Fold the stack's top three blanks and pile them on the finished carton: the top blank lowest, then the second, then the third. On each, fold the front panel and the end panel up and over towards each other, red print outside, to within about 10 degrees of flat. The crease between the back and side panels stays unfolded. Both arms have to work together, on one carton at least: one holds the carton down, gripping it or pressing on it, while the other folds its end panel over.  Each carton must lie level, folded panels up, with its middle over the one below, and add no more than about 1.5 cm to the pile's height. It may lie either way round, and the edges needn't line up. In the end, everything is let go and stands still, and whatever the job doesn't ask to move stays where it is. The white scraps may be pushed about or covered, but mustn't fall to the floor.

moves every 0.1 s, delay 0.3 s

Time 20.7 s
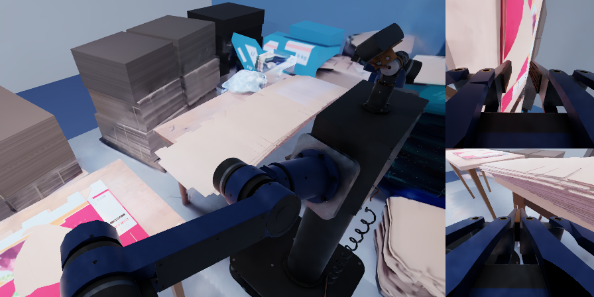C541 R578713481413550499498500600000 L403701328435535568463408513028

L544494532531488478500
L545496533531488477500
L545496534531488477500
L544497535532489476500
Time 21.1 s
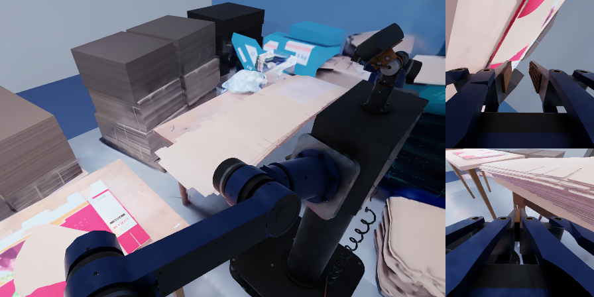C541 R578713481413550499498500600000 L419698341433525570440427469028

L545499537532491475500
L544501538532492476500
L542502538532492476500
L541504539532493475500
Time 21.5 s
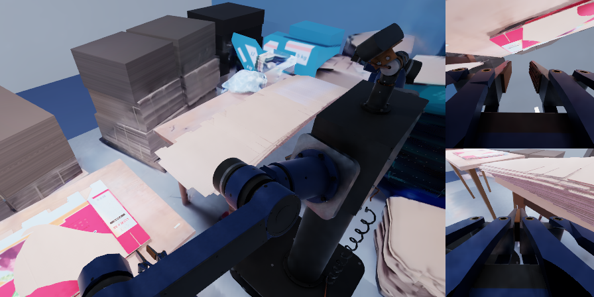C541 R578713481413550499498500600000 L438696355429517568430476433028

L541505540532494475500
L540506541532495476500
L540508542532495475500
L539509544533496475500
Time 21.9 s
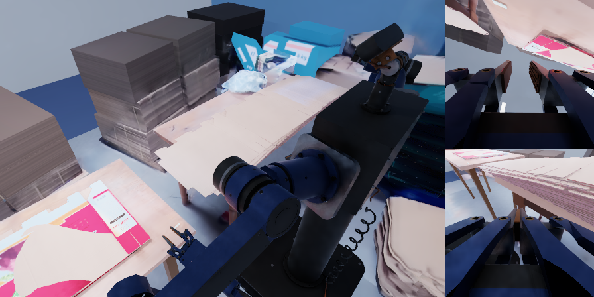C541 R578713481413550499498500600000 L454696370426511566439531427028

L538509543533497477500
L536508541531497478500
L534508539529497479500
L529507532523498483500
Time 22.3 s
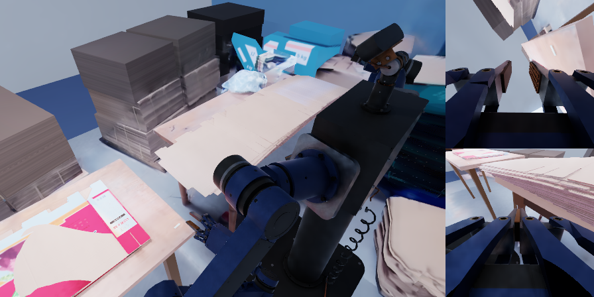C541 R578713481413550499498500600000 L470700388425506565466581453028

L524505526519499486500
L516503518513499490500
L510503512508499494500
L505501506504500497500
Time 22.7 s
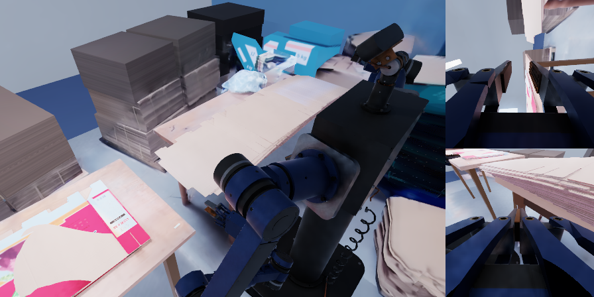C541 R578713481413550499498500600000 L484703404423502564496600492028

hold
hold
hold
hold
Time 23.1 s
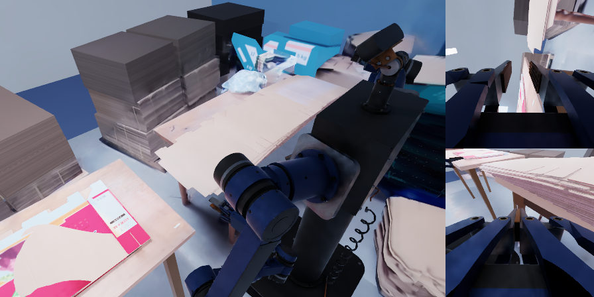C541 R578713481413550499498500600000 L489704409422501563507600507028

L498507505500498500500
L496515510500497500500
L493523519500495500500
L490529525500493500500
L488518527500496500500
L485507526
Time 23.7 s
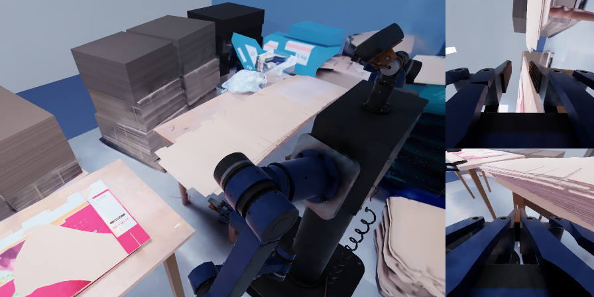C541 R578713481413550499498500600000 L487709412420501560506600506028

L485502521
L487499516
L493499509
L498499502
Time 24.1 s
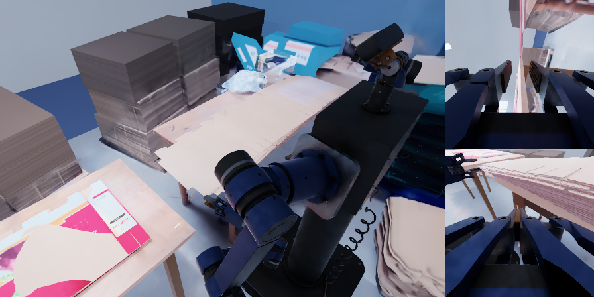C541 R578713481413550499498500600000 L482717421417502556506600506028

hold
hold
hold
hold
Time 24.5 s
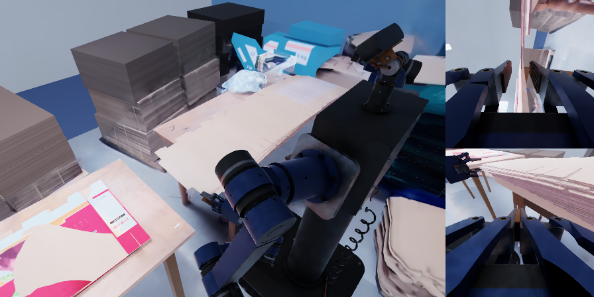C541 R578713481413550499498500600000 L479716426417501556506600507028

L500501500500500500471
L500500500500500500471
L500500500500500500483
hold
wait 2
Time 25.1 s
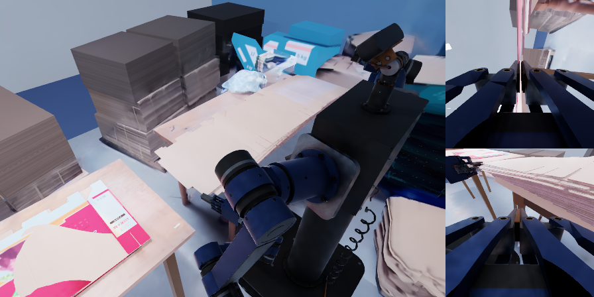C541 R578713481413550499498500600000 L478716426417501556506600507001

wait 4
L500493500498500501498
L499485499497500503498
L498472498494500507498
L498462498491500509498
L496452494490500511498
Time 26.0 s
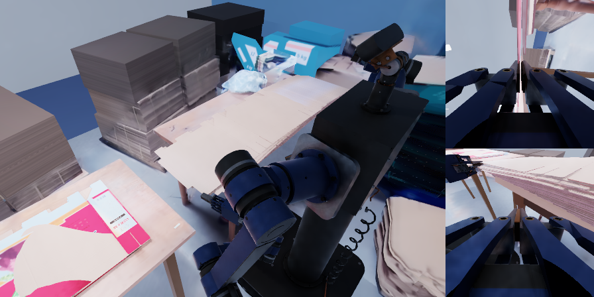C541 R578713481413550499498500600000 L479715426417501556506600506001

L493444490489500512498
L491443487488500512498
L489444483488500513498
L491444483488499513498
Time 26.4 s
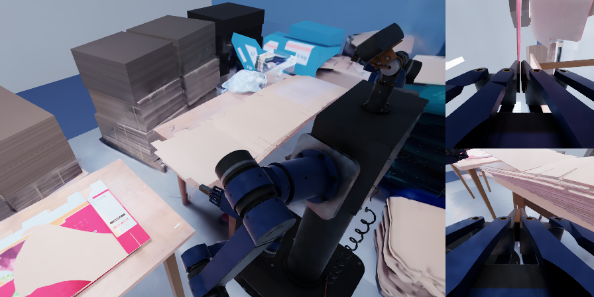C541 R578713481413550499498500600000 L477696423417497556490599490001

L492444484487499513498
L495444486487500514498
L497445487486500515498
L500446488485500516498
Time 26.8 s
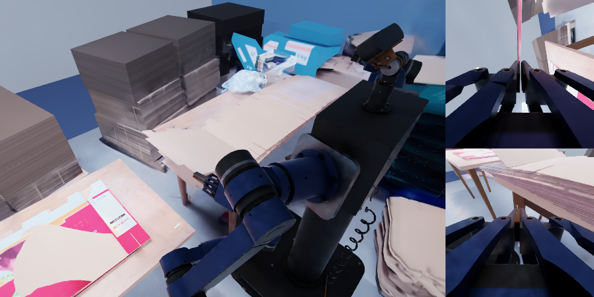C541 R578713481413550499498500600000 L474671416418491557470591471001

L501447489484500517498
L504451490482500518498
L507454491481499519498
L510462493480499520498
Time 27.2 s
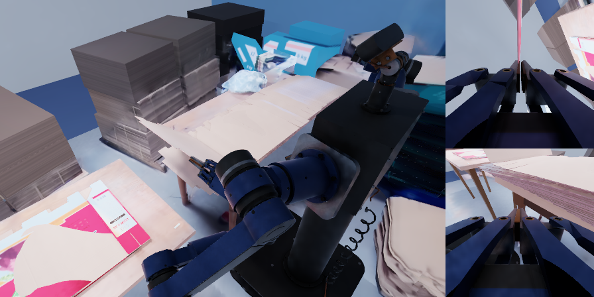C541 R578713481413550499498500600000 L473646411421485559450571451002

L513469496480500521498
L515482498480500521498
L516496500479499520498
L515513502482499517498
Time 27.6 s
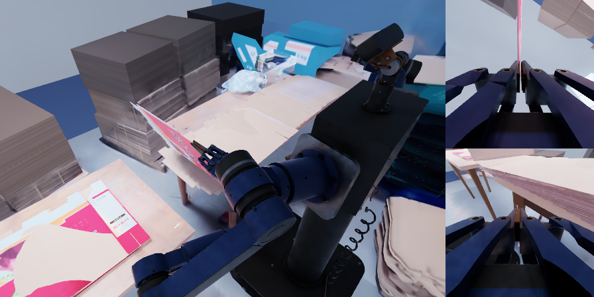C541 R578713481413550499498500600000 L477628408426480564433535434002

L513526502485500515498
L510521501489500511498
L506513501493500507498
L503506501496500504498
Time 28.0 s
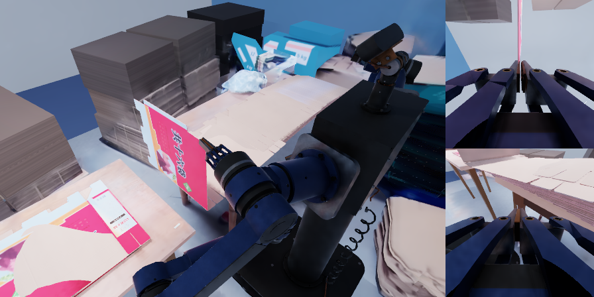C541 R578713481413550499498500600000 L483626408431478569430499429002

hold
hold
hold
hold
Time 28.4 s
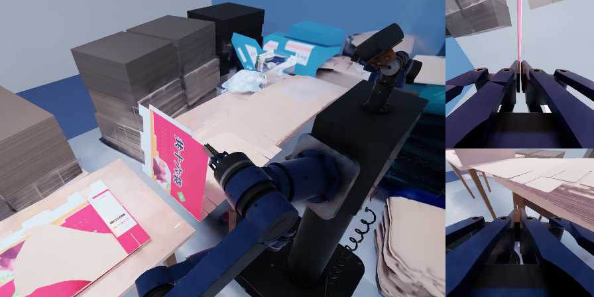C541 R578713481413550499498500600000 L486633409434479572431482430001

L499508499498499500534
L499517499497499500534
L498532498494499501526
L496544497491498501508
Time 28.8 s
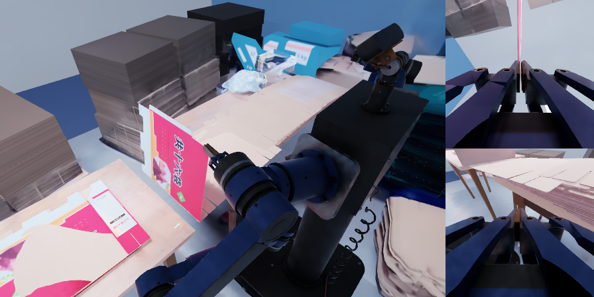C541 R578713481413550499498500600000 L486634409433479572431481430005

L495553496489498501500
L495558496488498502500
L496559497487497503500
L498559498486497503500
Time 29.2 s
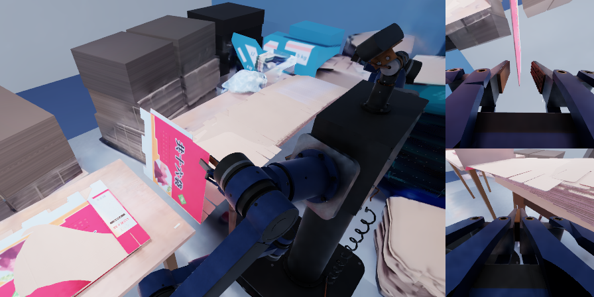C541 R578713481413550499498500600000 L485649408432486572433472431034

L509547509484498509500
L519536520482499514500
L527526527482500516500
L529519529482500517500
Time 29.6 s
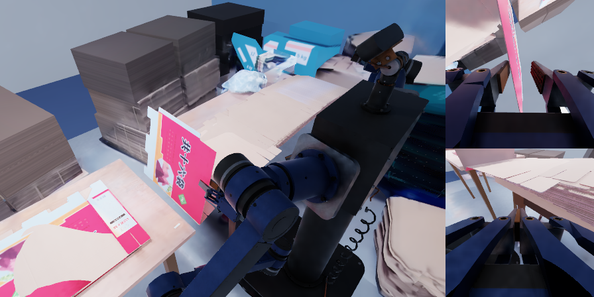C541 R578713481413550499498500600000 L484674407429498571438453437034

L527520527482501515500
L524522524481502513500
L519525519481503512500
L517527517481503510500
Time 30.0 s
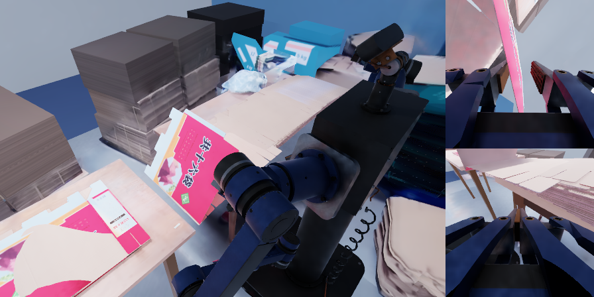C541 R578713481413550499498500600000 L495686418429501571455423455034

L516527515482503509500
L517526514482503509500
L521518499487502507500
L525509484494501504500
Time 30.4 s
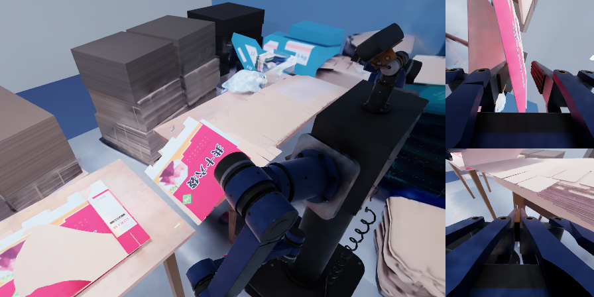C541 R578713481413550499498500600000 L503698427432510572469406484034

L521512480498500505500
L517516482502500507500
L507520493504500508500
L497523503506500509500
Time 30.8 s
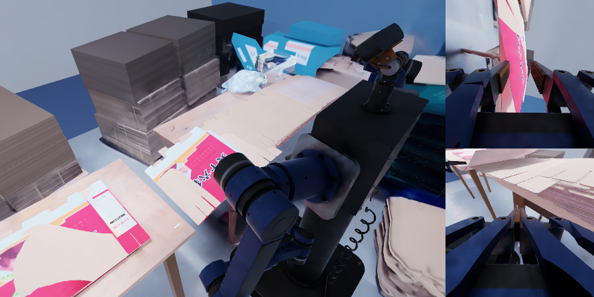C541 R578713481413550499498500600000 L512705425432514572479402500034

L489513514504501506500
L484505520
L484500518
L486499515
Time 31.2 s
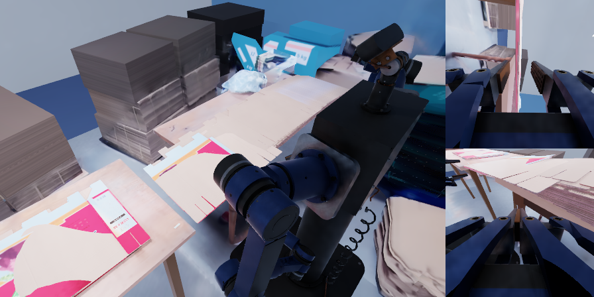C541 R578713481413550499498500600000 L513714423431502573491401494034

L493499508
L499499502
hold
hold
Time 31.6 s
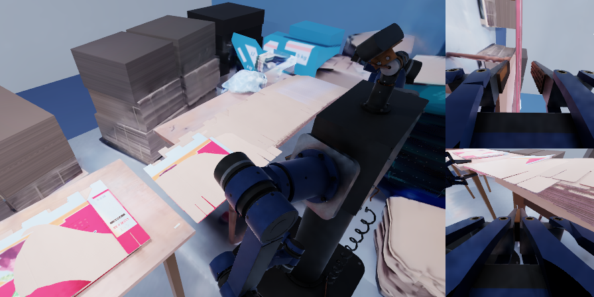C541 R578713481413550499498500600000 L508714430432501573492401494034

L499500500501500501465
L500500500500500501465
L500500500500500500478
hold
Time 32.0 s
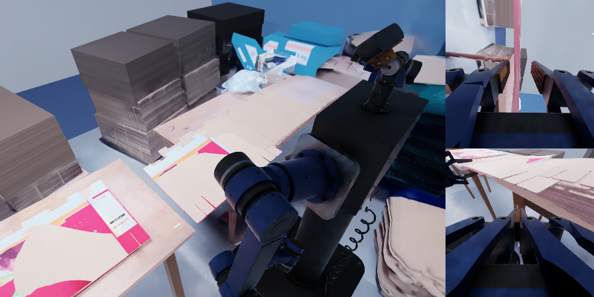C541 R578713481413550499498500600000 L508714430432501573492401493028

hold
hold
hold
hold
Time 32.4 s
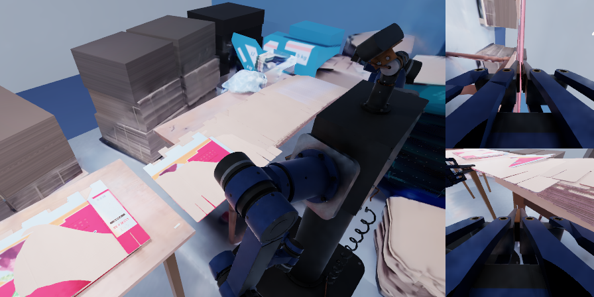C541 R578713481413550499498500600000 L507714430432500573492401493002

hold
R491499501
R483499502
R472494504
R464488506
R475472505
R489459502
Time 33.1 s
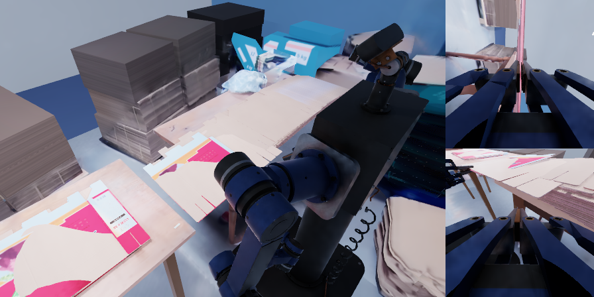C541 R574713481414550499498500600000 L507714430432500573492401493002

R485460495
R477465487
R470476479
R465487475
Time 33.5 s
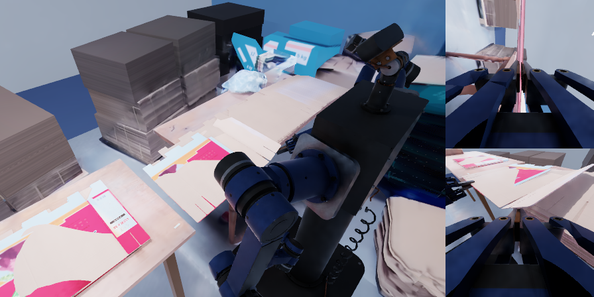C541 R565701482414551498498500600000 L507714430432500573492401493002

R464501472
R467514473
R476521478
R483524483
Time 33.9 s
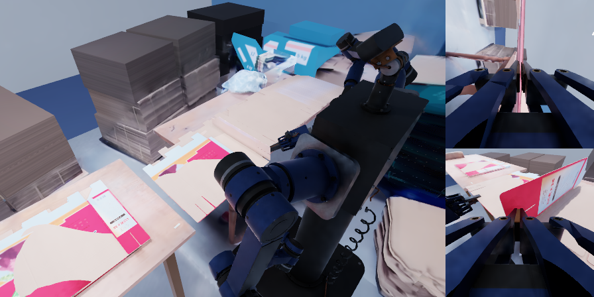C541 R554693475414551499499500600000 L507714430432500573492401493002

R490521490
R495517493
R498509496
R500502498
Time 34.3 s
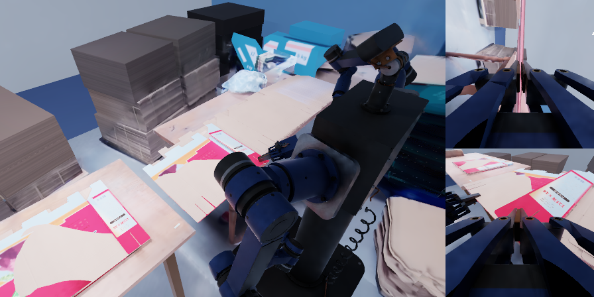C541 R542702466413550499498500600000 L507714430432500573492401493002

hold
hold
hold
R507494500
